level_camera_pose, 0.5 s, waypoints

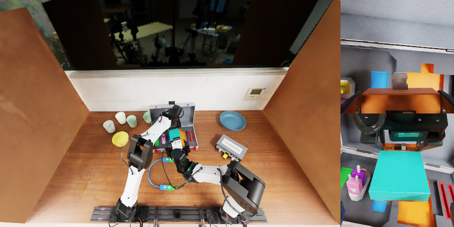R 23 730 419, -13 32 94, 97 -16 18, 94. L 5 756 570, 6 89 46, 98 -14 15, 64. Camera 878, -2 74 68, 100 2 0
R506683355487532594597484518094 L501689392506589546598486515064

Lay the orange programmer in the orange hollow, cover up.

R545690345521563575596501472094 L513689394497580560600498509022
